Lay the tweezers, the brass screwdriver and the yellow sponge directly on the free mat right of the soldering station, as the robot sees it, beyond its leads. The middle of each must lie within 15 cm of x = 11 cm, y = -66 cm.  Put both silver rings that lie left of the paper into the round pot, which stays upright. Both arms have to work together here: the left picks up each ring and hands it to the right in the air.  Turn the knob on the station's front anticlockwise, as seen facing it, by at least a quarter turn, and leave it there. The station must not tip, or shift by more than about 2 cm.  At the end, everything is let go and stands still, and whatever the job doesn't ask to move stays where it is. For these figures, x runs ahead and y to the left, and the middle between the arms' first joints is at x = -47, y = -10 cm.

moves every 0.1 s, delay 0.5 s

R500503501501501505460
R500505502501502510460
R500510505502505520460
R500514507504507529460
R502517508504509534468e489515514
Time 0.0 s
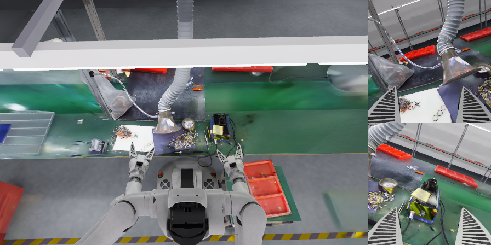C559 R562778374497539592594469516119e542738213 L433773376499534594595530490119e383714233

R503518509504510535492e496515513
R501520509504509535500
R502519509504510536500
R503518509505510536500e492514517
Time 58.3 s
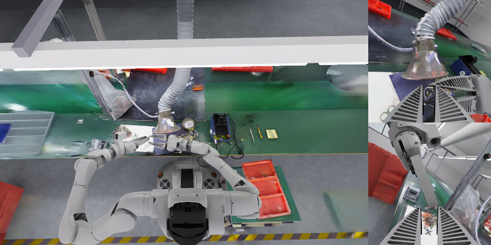C559 R440784391404513524515452586031e571777300 L437782392562550560578453460022e377729259

R499501503
R499501503500501499487
R500501503500501499487
R500501502500501500495
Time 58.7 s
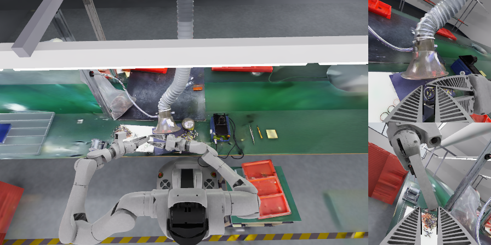C559 R438784392404513524515452586031e569777301 L437782392562550560578453460022e377729259

hold
hold
hold
hold
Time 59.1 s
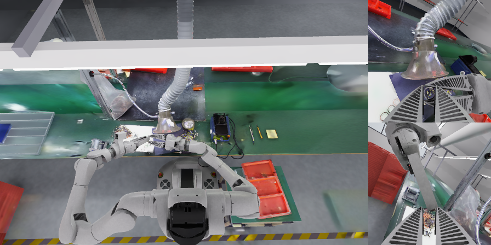C559 R437784392404513524515451586022e568777301 L437782392562550560578453460022e377729259

hold
hold
hold
L500500500500500500512
L500500500500500500512
L500500500500500500508
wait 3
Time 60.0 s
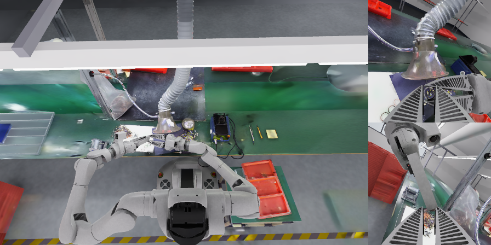C559 R437784393404513525516451586022e568777301 L437782392562551560578453460023e377729259

R509498497 L494496494
R518497495 L488491489
R537502501494505500500 L474509498499499507500
R550506506488510499500 L463526510498498514500
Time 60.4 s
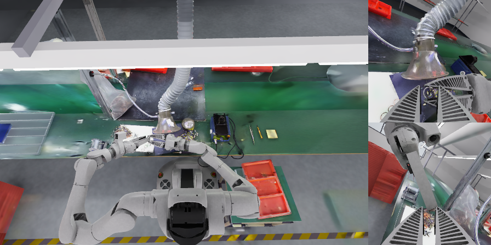C559 R437784393404513525516451586022e570777300 L437782392562550560578453460032e377728258

R559514509484514498500 L456534521499498518500
R562516510482517498500 L452538527500497521500
R562518510481517498500e516496465 L450536530500497521500
R561517509480517499500e510497471 L450535530499497520500
R557517509481517499500 L446532526496494518500
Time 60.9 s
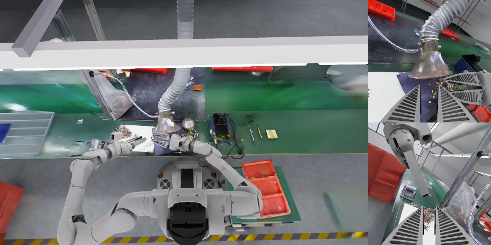C559 R450784394406515531522457588022e576776295 L427784392556556561583460461032e376726258

R556517511482516499500 L443528522494491516500
R546518521485516500500 L439524514490487512500
R537518529489517500500 L437521508487484508500
R523517541494517502500 L436516505485482506500
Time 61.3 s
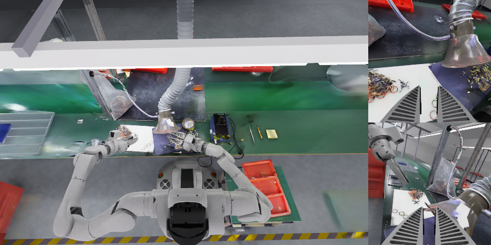C559 R477789402417528548544479587022e583775284 L407802401535571561593484465032e373721268

R515518551497517502500 L436509505485481505500
R506518554499515502500 L448495512491485504500e504502536
R502516556501514502500 L463487516496489503500e504507526
R499509543502511502500e465505518 L485492511499494501500
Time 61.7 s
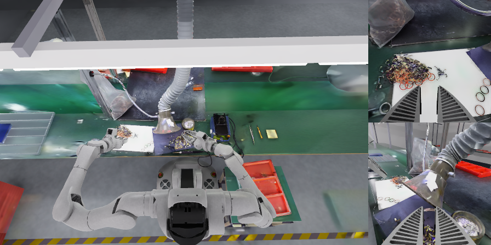C559 R497797410431541560564496577022e582775281 L384817404513584552599496483032e372717283

R498503530502507502500e473502512 L495493507
R497499515501503501500 L500498502
R498496506
R499496502
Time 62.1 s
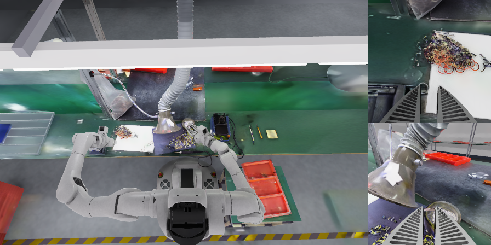C559 R502807431446542573580499560022e571778287 L365822403498593537600500505032e373715296

R500498501
R500498501
R499498501
hold
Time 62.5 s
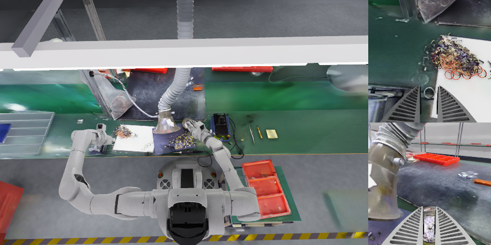C559 R502808438450540577584499555022e563779290 L364821405497593538600500507032e373716298

hold
hold
hold
R498507504 L500506500
R495513508 L500513500
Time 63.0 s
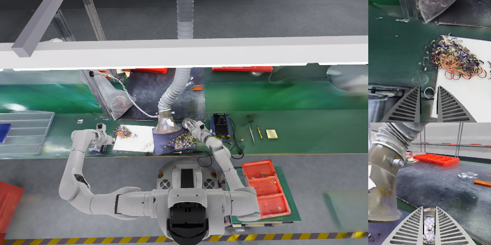C559 R502808439450540577584499555022e563779291 L363821405497593538600500507032e373716298

R494517512 L500514501
R493518513 L500512503
R496516509 L499509502
R498512504 L499504503
R500506502 L499502503e500496504
L499502503e500496504
L498501503
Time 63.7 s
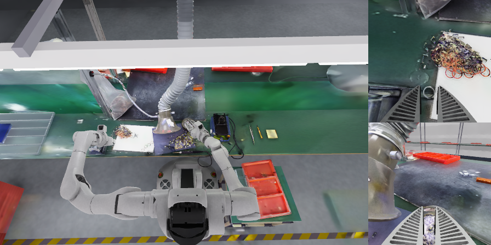C559 R499815442450540577584499555022e561779293 L364826404497593537600500507032e373717299

L499501503
R500499500500500501510 L499501502500500500486
R500499500500500501510 L499501502500500500486
R500500500500500500506 L497500503501500501494
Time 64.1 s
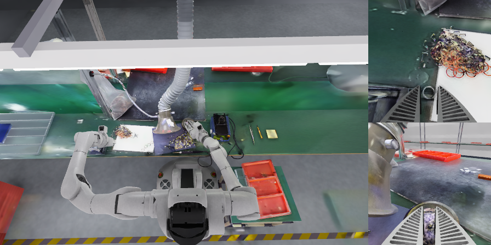C559 R499818443450540577584499555022e560779294 L364827405498593537600500507032e373717300

L498500502
L498500501
hold
R503490495 L501490500
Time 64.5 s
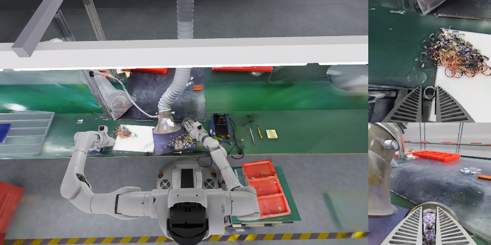C559 R499818443450540577584499555030e560779294 L364827405498593537600499507021e373717300

R506480490 L502480501
R507477488 L503476499
R507478487 L503476499
R504488491 L502486499
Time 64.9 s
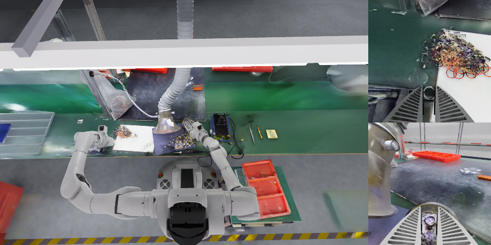C559 R499818443450540577584499555030e560779294 L364827405498593537600500507021e373716300

R501498495 L501495499
R500502497
hold
hold
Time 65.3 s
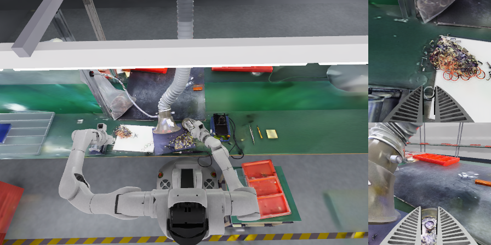C559 R501808440450539577584499555030e562779292 L365819405498593537600500507021e373714299

hold
hold
hold
hold
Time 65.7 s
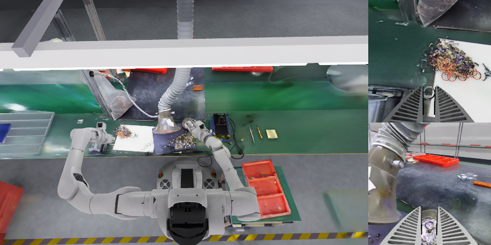C559 R502807439450540577584499555030e563779291 L365817406497593538600500507021e373713299

R502496493 L508497501501501498500
R504491486 L516494502503503496500
R507483471 L532488503506506492500
R510477460 L545485502508507489500
R500477452503495500500 L552486497508508487500
R489479449506490499500 L557489492508509486500
R474482448510485498500 L556488487508509487500e499523469
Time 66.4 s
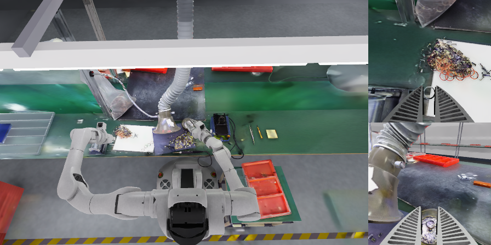C559 R502805436450540577584499555030e565779287 L368815406501592540600497505021e372713296

R465485450513481498500 L556487483508508487500
R458488454514479498500 L555484478508508487500
R456489459514479497500 L554481475508508488500
R453490467514480497500 L553479474508507488500
